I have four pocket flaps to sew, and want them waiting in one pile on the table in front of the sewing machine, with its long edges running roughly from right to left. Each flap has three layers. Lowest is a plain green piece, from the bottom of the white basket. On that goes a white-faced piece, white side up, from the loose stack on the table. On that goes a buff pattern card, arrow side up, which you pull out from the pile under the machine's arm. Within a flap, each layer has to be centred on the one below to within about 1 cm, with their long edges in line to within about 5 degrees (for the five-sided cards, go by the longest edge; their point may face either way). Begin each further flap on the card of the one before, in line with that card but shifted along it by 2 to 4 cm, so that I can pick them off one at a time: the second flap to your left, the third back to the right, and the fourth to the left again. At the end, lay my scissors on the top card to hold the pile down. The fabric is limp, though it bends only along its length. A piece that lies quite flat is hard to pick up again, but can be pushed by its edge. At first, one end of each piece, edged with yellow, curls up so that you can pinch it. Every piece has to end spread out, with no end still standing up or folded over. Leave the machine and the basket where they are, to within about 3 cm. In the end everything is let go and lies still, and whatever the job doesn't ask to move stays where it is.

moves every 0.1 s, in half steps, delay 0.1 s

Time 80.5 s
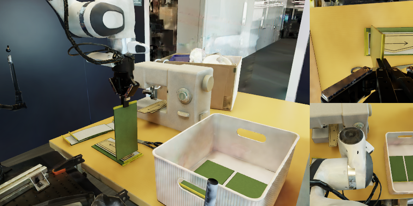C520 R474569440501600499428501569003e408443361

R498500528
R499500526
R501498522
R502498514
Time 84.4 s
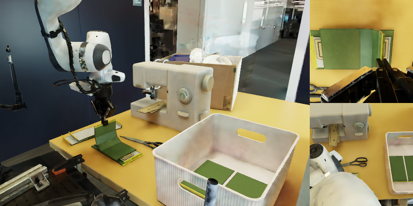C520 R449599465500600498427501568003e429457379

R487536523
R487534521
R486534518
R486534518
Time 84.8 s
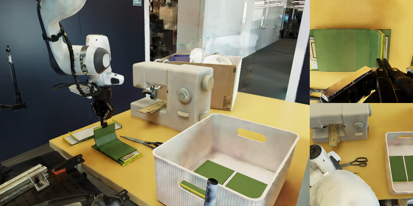C520 R448602466500600499427501568003e430459381

R486534518
R488530515
R492526513
R495522509
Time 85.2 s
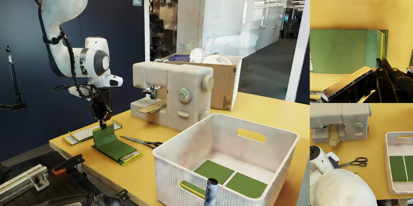C520 R447604468500600499427501568003e430460382

R497520508
R495518507
R495518507
R493516505
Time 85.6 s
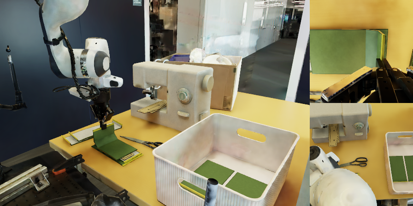C520 R447605468500600499427500568003e431461383

R496512503
R498506502
hold
hold
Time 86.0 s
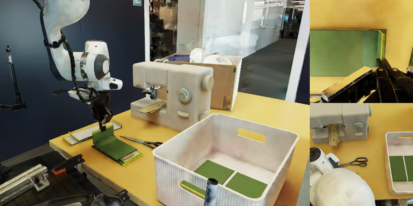C520 R446606469500600500427500568003e431462384

hold
hold
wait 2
R498494500498498500540
R496492503498498500540
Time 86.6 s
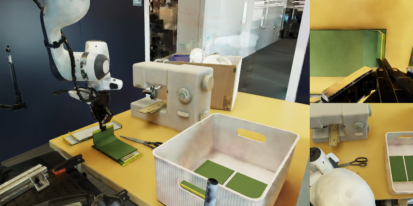C520 R446606469500600500427500568006e431462384

R484470514498498500540
R471450523498500500540
R461448519498484500532
R454450510496470499523
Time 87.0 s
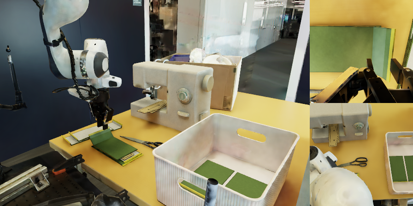C520 R444603473500600502425499566043e430461384

R454460500496456501514
R457468492494448501500
R457476489494444501500
R459480489494444501500
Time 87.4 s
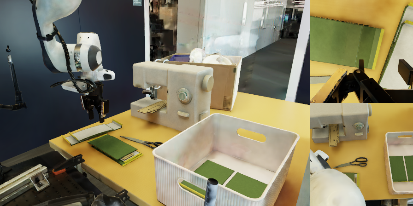C520 R437599476500600502413500549057e428460384

R459484489496442501500
R461486487496442499500
R461492487496440499500
R461496487496440499500
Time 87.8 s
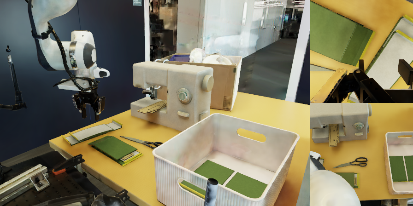C520 R431598478500600502403500524057e427459385

R459500487496440499500
R459504491496440499500
R459508493496440501500
R456510494496442501500
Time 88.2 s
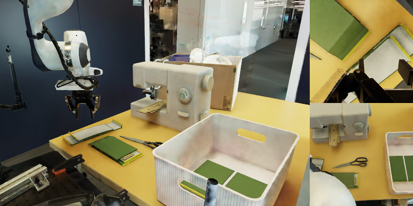C520 R425598478501600502400501496057e426459385

R456510496496442501500
R456510498496440501500
R456510498496440501500
R456510500496440501500
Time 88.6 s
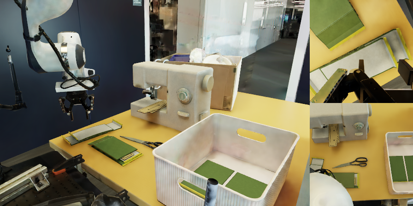C520 R418600479501600502405501469057e427461387

R455510502496440501500
R457508505496442501500
R469506504496456501500
R481512504496470501500
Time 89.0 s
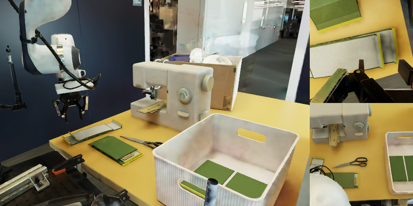C520 R412601479501600501416501445057e427462388

R490516503496478501500
R494520501496482501500
R496522501496484501500
R498522502496486501500
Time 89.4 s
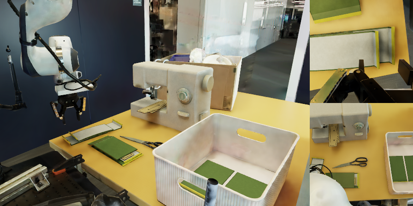C520 R410603479501600501420501440057e428464390

R498520502498486502500
R498520504498486502500
R499514504498488500500
R499508504500490500500
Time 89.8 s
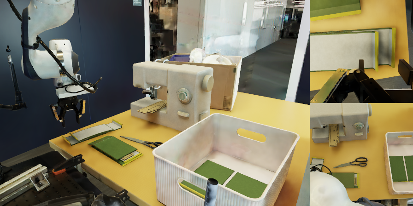C520 R410606479500600500422500437057e429465391

R501504504500492500500
R501500504500494502500
R501500504
R501500504
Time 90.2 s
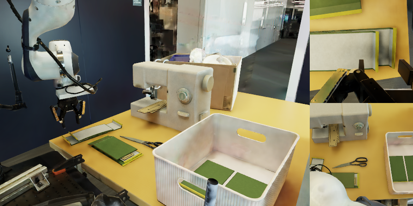C520 R410607479501600500423501436057e429466392

hold
hold
hold
hold
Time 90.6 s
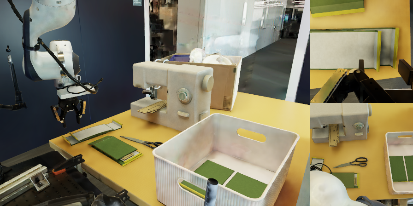C520 R410607480501600500425501434057e429466392

hold
hold
R501516494500502500474
R503532490500500500474
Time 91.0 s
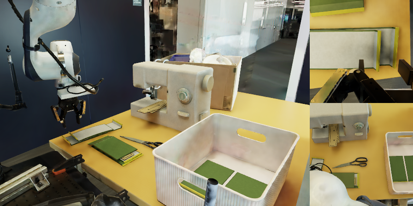C520 R410607480500600500425500434053e430467393

R503534490500500500477
R501538492500500500487
R501536496
R500532500
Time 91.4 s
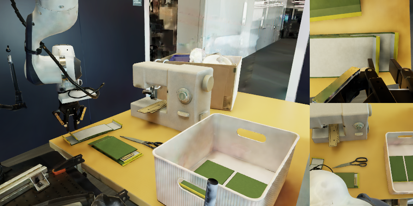C520 R411612477499600498424498435030e431469394

R499528504
R499524506
R501524508
R501522508504500497500
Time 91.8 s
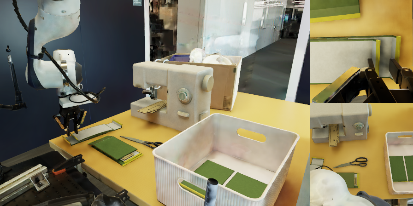C520 R411616477498600497425497434030e431471396

R501522508504502497500
R499518508504502497500
R499512508504502497500
R499508508504502497500
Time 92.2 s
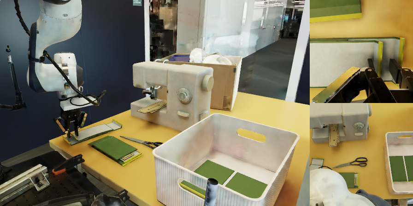C520 R411619477498600498425497433030e432472397

R499504508504504497500
R499502506504504497500
R499502506504504497500
R498502504
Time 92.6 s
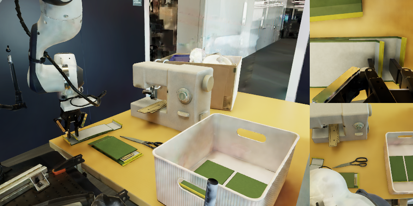C520 R411619478499600499425498434030e432473397

hold
hold
hold
hold
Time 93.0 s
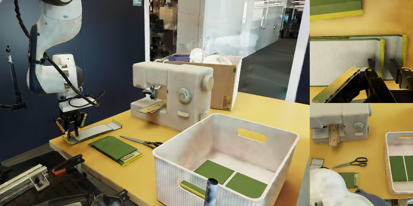C520 R410619478500600500424500435030e431473397

hold
R500500498500498500470
R500500498500498500470
R500500498500500500473
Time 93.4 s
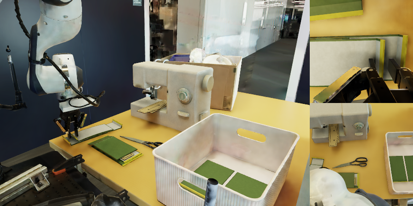C520 R411619478500600500424500435017e431473397

R500500498500500500483
R501500496500500500492
R499500494
R499500494
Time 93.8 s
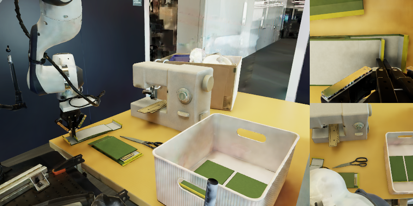C520 R411619478500600500424500435003e431473397

R499500494
R499500494
R499500494
R499500494
R499500494
R504480499
R510460503
R519424512
R527390522
R537366527
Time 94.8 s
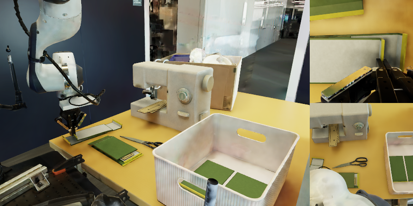C520 R411614480499600501423500436003e431470395

R541356527
R543350530496496498497
R542346532496496498497
R542342538
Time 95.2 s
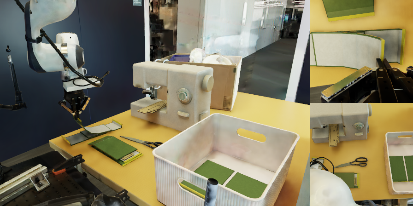C520 R417595484500600501423501436003e428462388

R543338540
R548344532498500502497
R552352523498506504497
R557384499499520504497
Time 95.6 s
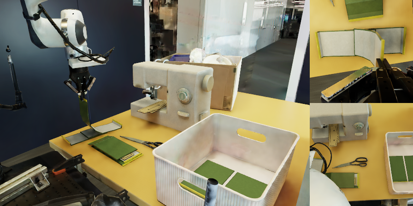C520 R425575488502600500421502438003e424456382

R557412477499532504497
R558444457499540506497
R555462445498546504497
R552474438498552504497
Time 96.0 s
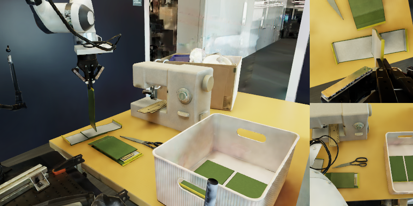C520 R435567485501600500411501454003e420452376

R550476438498554502497
R550476440500554500497
R550474442502554500497
R549474444504554499497
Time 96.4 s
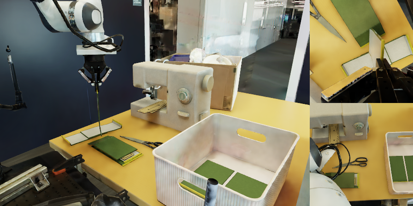C520 R443567475500600498402499479003e417449372

R551474444504554499497
R551474444504554499497
R551476446504554499497
R551476448504554499497
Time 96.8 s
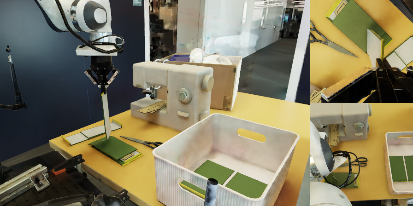C520 R452566465500600498400500507003e413446368

R549478448504552499497
R549478450504552501497
R549478450504552501497
R548478452504554501497
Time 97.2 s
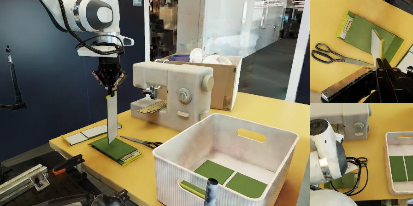C520 R461566456500600498406501534003e410445365

R548478454504554499497
R530480472504538499497
R525488477504532501497
R521494480504530501497
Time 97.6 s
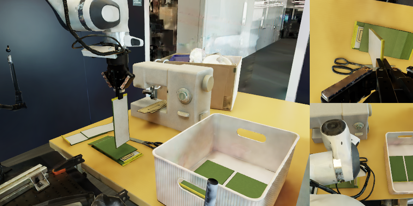C520 R469566449501600498416502555003e409444363

R520496482504530501497
R515494490506522501497
R508500497506514501497
R501504504504508502497
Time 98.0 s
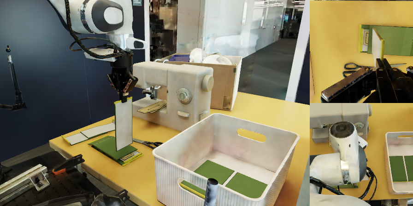C520 R473567445501600498424502565003e409444362

R497506508504506502497
R498506512
R500508514
R502512514
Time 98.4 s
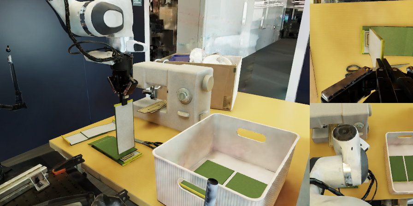C520 R472569443501600498426502567003e410444362

R504514515504502502497
R504510517
R504504517
R504500517
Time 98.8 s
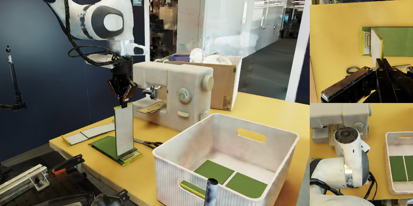C520 R472572443500600499427501568003e410444362

R504496517
R504496517
R504494517
R504496517
R502496516
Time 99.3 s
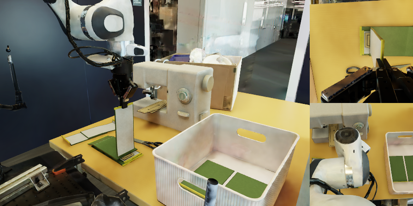C520 R473571443500600499427501568003e411444363

R502496514
R501498510
hold
hold
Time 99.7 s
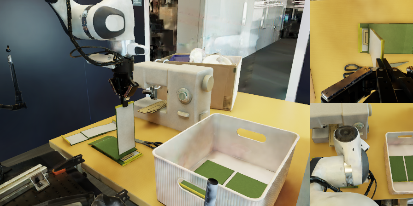C520 R473571446500600501426500567003e412445363

R499500496
R499498494
R499498494
R499498496
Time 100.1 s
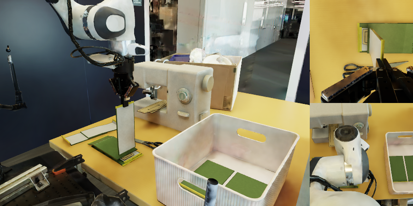C520 R473571446500600501426500568003e412445363

R499498496
R499498496
hold
hold
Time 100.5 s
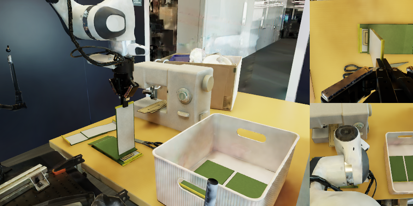C520 R473571445499600500426500568003e412445363

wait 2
R500506498
R502516496
R500520498
R498526500
R491530507
R486530514
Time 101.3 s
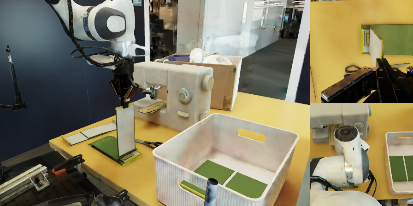C520 R473573445500600499426501568003e413445363

R477532525
R469532534
R456540545
R449546554
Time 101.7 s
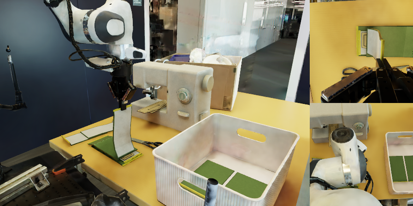C520 R469575447500600498426501568003e415446365

R444560557
R442570561
R446574558
R451580556
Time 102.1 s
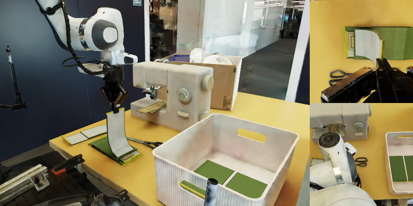C520 R461582454501600498426502567003e419448369

R455584557
R459582555
R463580552
R470572547
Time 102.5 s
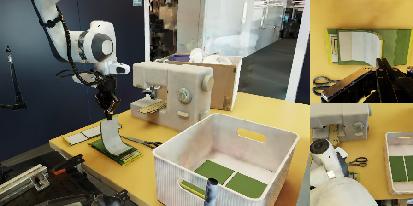C520 R454592461500600498426502567003e425453374

R475564539
R484550530
R487542527
R489538523
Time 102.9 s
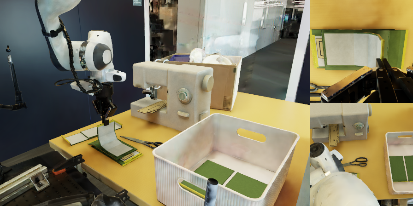C520 R450599464500600498426501568003e428457379

R489534521
R487534521
R488532519
R488532519
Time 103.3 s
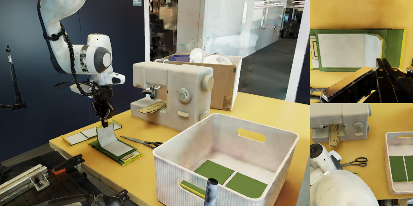C520 R449601466500600498426501568003e429458381

R490534517
R492530515
R495526511
R497520510
